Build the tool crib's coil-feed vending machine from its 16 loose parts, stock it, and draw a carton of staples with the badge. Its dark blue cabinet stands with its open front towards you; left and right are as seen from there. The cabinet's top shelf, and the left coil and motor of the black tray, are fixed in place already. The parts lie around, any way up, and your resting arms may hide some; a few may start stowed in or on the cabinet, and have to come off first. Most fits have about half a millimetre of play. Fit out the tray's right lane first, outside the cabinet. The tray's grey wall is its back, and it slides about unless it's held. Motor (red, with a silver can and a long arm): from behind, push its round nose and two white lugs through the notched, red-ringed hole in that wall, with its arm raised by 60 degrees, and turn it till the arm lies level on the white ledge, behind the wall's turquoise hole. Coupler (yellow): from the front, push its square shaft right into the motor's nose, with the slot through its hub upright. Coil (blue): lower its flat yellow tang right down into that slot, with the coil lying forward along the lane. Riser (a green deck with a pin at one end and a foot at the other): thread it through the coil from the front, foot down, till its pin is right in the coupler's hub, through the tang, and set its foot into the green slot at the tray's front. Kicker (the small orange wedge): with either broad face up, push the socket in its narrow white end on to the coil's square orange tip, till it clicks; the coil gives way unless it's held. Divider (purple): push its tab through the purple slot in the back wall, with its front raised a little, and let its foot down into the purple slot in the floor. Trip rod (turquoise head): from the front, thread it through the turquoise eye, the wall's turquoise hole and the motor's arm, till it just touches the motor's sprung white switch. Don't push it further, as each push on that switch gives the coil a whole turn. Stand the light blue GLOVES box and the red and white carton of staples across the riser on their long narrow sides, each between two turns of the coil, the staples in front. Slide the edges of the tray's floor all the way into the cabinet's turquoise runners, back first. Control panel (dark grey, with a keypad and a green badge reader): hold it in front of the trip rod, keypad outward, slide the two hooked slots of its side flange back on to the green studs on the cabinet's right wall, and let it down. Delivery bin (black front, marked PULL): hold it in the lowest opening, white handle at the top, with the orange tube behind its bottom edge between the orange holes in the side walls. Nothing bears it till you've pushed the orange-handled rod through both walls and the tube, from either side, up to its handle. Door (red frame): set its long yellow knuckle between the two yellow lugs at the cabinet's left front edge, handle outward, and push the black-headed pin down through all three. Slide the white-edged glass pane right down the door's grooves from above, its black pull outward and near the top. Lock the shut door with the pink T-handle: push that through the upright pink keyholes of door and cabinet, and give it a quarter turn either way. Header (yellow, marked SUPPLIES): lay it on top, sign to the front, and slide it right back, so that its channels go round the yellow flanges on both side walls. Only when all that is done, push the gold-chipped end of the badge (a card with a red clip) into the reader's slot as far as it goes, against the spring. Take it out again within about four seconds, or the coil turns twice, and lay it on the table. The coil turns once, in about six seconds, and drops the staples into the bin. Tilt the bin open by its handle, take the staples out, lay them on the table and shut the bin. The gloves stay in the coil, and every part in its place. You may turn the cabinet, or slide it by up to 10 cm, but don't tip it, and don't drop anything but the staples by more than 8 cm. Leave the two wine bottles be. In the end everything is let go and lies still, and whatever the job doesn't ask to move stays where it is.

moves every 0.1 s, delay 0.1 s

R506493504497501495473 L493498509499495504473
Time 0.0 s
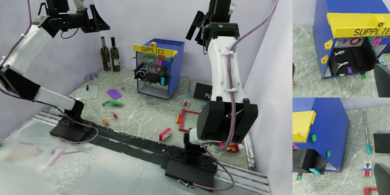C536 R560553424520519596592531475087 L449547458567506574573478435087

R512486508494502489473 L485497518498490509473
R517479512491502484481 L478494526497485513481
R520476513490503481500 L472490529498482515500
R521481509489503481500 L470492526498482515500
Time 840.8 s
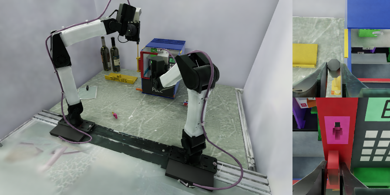C536 R528609471532502595595500468010 L489568487531529591595501467013

L499508500
L499507500
L500505500
L500502500
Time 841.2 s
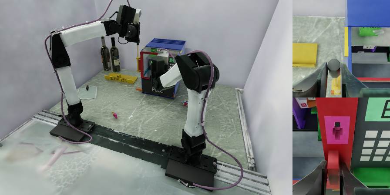C536 R528609471532502595595500468010 L489570487531529591595501467013

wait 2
R499500498500501501491
R499500496500502501491
R498500494500503500491
R499500493500505500491
R499500492500506500491
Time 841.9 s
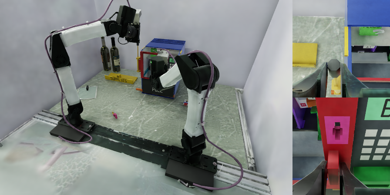C536 R528609470533502594594500467010 L489570487531529591594502467013

R499500492500506500491
R500500494500505501491
R501500496500503501491
R501500498
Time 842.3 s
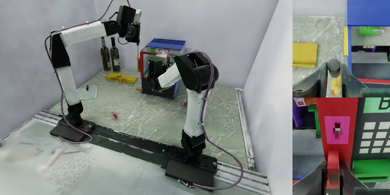C536 R527609469537502593593500463010 L489570487531529591594502467013

R501500498
R501500498
R501500498
R501500498
R501500498
R502500499
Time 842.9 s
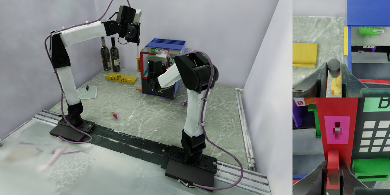C536 R527609468538502593593500462010 L489570487531529591594502467012

hold
hold
hold
L499504500
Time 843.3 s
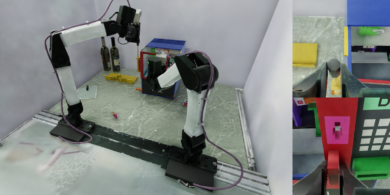C536 R527609468538502593593500462010 L489570487531529591594502467012

L499507500
L499510500
L500513499
L500515499
L500517499
L500516500
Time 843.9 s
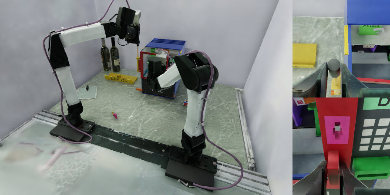C536 R527609468538502592593500462010 L489571487532528591594501467012

L500517500
L500518500
L500517500
L501516500
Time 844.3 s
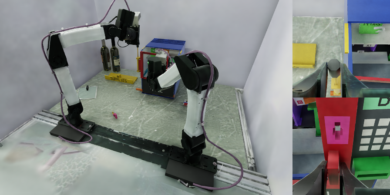C536 R527609468538502592593500462010 L489573487532527591594501467013

L501514500
L501514500
L500514500
L500514500
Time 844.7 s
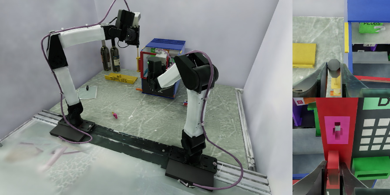C536 R527609468538502592592500462010 L489573487532527591594501467013

L501513500498500502490
L501512500498500502490
L501511500498500502490
L501511500498500502490
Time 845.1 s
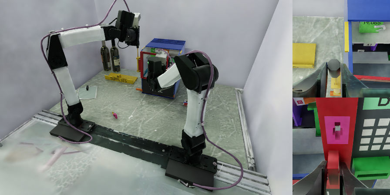C536 R527609468538502592593500462010 L489574487532527591594501467013

L501511500498500502490
L501516500498500502490
L501522500498500502490
L501527500498500502490
L501530501497500503490
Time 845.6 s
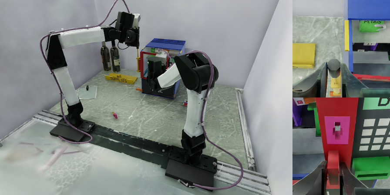C536 R527609468538502592593500462010 L489575487532526591594500467013

L501529501498500502490
L500521501
L500517501
L500512501
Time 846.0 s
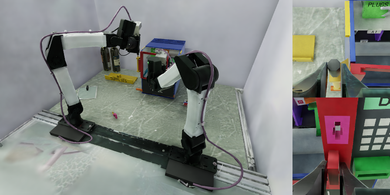C536 R527609468538502593593501462010 L489585486532530590594502466012

L500510501
L500508501
L500509502
L500510501
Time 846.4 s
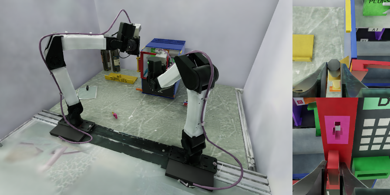C536 R527609468538502592592500462010 L489587486532528590594501467012

L500512501
L500513502
L500510502
L500509502
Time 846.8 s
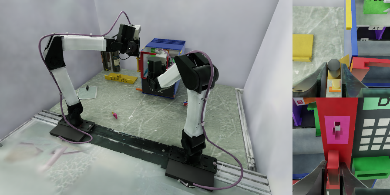C536 R527609468538502592592500462010 L489588486532527591594501467013

L500509502
L500509502
L500509502
L500509502
L500509502
L500509502
L500511502
L500514502
L500516502
L500518503498499502490
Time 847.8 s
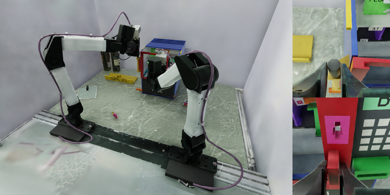C536 R527609468538502592592500462010 L489588486532526591594500466013

L500518503497499503490
L500518503497499503490
L500518503497499503490
L500518503497499503490
L500518503497499503490
L500518503497500503490
L500518503497500503490
L500518503497499503490
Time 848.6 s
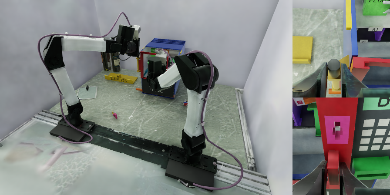C536 R527609468538502592592500462010 L489588486533526591594500466013

L499518503497499503490
R499500500 L499518503497499503490
R498500500 L500518503497499503490
R499501499 L500518503497499503490
R499502499501500501491 L500518503497499503490
R500501499 L500518503497499503490
R501500499500500500491 L500518503497499503490
R501499500500500499491 L500518503497499503490
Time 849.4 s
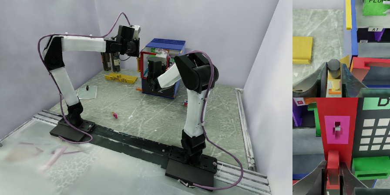C536 R527609468538502593593501462010 L489588486533525591594500466012

R500498502499500498491 L500518503497499503490
R500499501500500499491 L500518503497499503490
R500500500 L500518503497499503490
L500518502496499503490
L500518502496499503490
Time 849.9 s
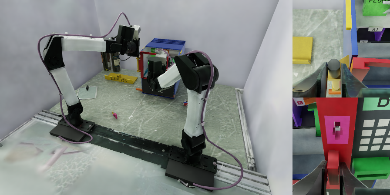C536 R527609468538502593593500462010 L489588486533525591594500466012

L500518502497500503490
L500518502496499503490
L500518503497499503490
L500518503496499503490
L500518503496499503490
L500518503496499503490
L500521503496499503490
L500524503496499503490
L500525503496499503490
L500525503496499503490
L500525504496499504490
L500525504496499504490
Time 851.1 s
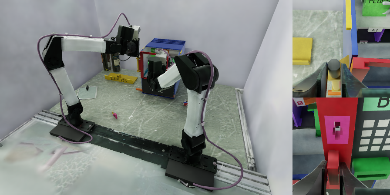C536 R527609468538502593593500462010 L489588486533524591594500466012

L500525504496499504490
L500525503496499504490
L500525504495499504490
L500525504495499504490
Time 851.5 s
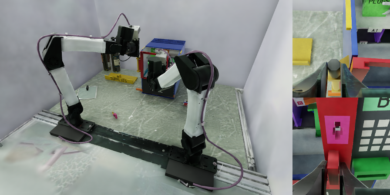C536 R527609468538502593593500462010 L489588486533524591594500466012

L500525504495499504490
R498501500 L500525503495499504490
R498501501 L500525504495499504490
R498502500500501502491 L500525504495499504490
R499504498 L500525504495499504490
R500502498 L500525504495499504490
R501501499500501500491 L500525503495499504490
R501499500 L500525503495499504490
R501498502499501499491 L500525504495499504490
R500499501 L500525504495499504490
R500501500500501500491 L500525504495499504490
L500525503495499504490
L500525503495499504490
L500525504495499504490
L500525504495499504490
L500525503495499504490
L500525503495499504490
L500525503495499504490
L500525504495499504490
L500528504495499504490
L500530504495499504490
L500530504495499504490
L500530504495499504490
L500530504494499505490
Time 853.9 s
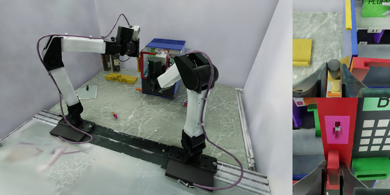C536 R527609468538501592592500462010 L489588486533523591594500466012

L500530504494498505490
L500530504494498505490
L500530504494498505490
L500530504494499505490
L500530504494499505490
R499500501 L500530504494499505490
R497500501 L500530504494498505490
R498502500500500502491 L500530504494498505490
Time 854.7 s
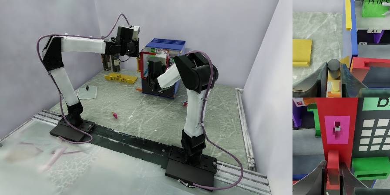C536 R527609468538501592592500462010 L489588486533523591594500466012

R499504498500499503491 L500530504494498505490
R501502499500499502491 L500530504494499505490
R502500499499499500491 L500530504494499505490
R502498501 L500530504494499505490
R501496503499499498491 L500530504494498505490
R500498502499499499491 L500530504494498505490
R500500501499499500491 L500530504494498505490
L500530504494499505490
L500530504494499505490
L500530504494499505490
L500530504494498505490
L500530504494498505490
L500530504494498505490
L500530504494499505490
L500530504494499505490
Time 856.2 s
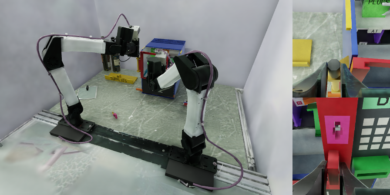C536 R527609468539501592592500461010 L489588486533523591594500466012

L500530504494499505490
L500530504494498505490
L500530504494498505490
L500530504494498505490
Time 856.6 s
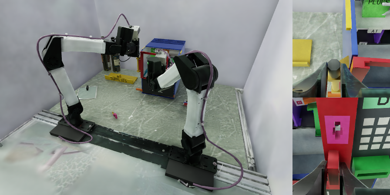C536 R527609468539502592592500461010 L489588486533523591594500466012

L500530504494499505490
L500533504494499505490
L500535505494499505490
L500535505494498505490
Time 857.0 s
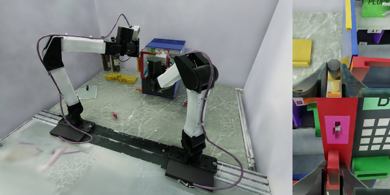C536 R527609468538502592592500462010 L489588486533523592594500466012

L500535505494498505490
L500535505493498505490
L500535505493498505490
L500535505493499505490
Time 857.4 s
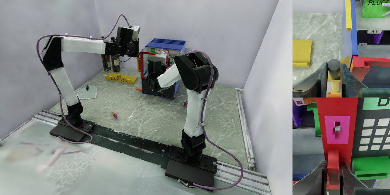C536 R527609468538502592592500462010 L489588486533522592594499466012

L500535505493499505490
L500535505493499505490
L500535505493499506490
R498500500 L500535505493499506490
R497500501 L500535505493499506490
R497502499501500502491 L500535505493499506490
R498504497501500503491 L500535505493499506490
R500502497501500502491 L500535505493499506490
R502500498500500500491 L500535505493499506490
R501497500500500499491 L500535505493499506490
R501495503499500497491 L500535505493499506490
R500498501500500499491 L500535505493499506490
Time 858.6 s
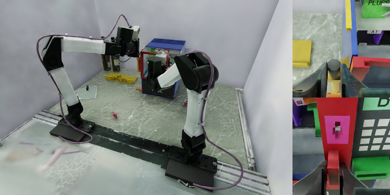C536 R527609468538502592592500462010 L489588486533522592594499466012

R499501500501500501491 L500535505493499506490
R499502499 L500535505493499506490
L500535505493499506490
L500535505493499506490
L500535505493499506490
L500535505493499506490
L500535505493499506490
L500535505493499506490
L500535505493499506490
L500535505493499506490
L500535505493499506490
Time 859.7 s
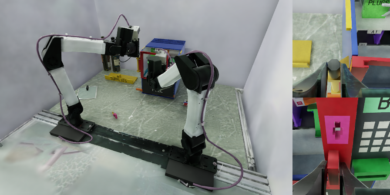C536 R527609468538502592592499462010 L489588486533522592594499466012

L500535505493499506490
L500535505493499506490
L500535505493499506490
L500535505493499506490
